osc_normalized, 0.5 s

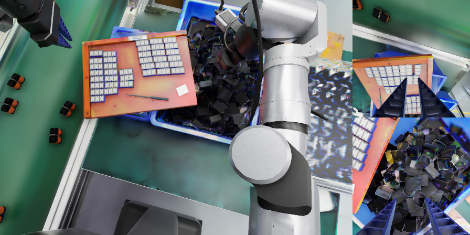R 573 -100 203, 19 25 -95, 76 -65 -2, 56. L 484 351 256, 2 -8 -100, 95 32 0, 22. Camera 213 -37 820, 24 6 -97, 26 -97 0

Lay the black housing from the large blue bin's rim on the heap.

[-0.032, -0.041, 0.258, -0.028, 0.017, 0.001, -0.10, 0.000, 0.000, 0.000, 0.000, 0.000, 0.000, 0.57]
